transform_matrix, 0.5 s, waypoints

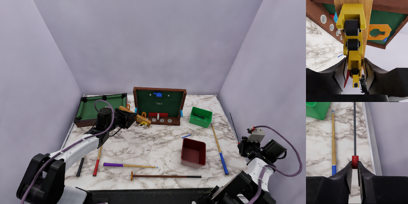R 247 -501 120, 84 -14 -52, -12 -99 8, 14. L 394 92 195, 77 -53 -35, 29 -20 94, 32. Camera -96 -5 840, 68 -2 -73, -2 -100 1
right matrix: 0.527 -0.117 0.842 0.247 0.003 -0.990 -0.140 -0.501 0.850 0.077 -0.521 0.120; gripper: 0.014
left matrix: 0.570 0.290 0.769 0.394 0.822 -0.200 -0.534 0.092 -0.001 0.936 -0.352 0.195; gripper: 0.032

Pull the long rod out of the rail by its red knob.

right matrix: 0.530 -0.067 0.845 0.250 0.025 -0.995 -0.095 -0.496 0.847 0.072 -0.526 0.062; gripper: 0.000
left gripper: 0.000
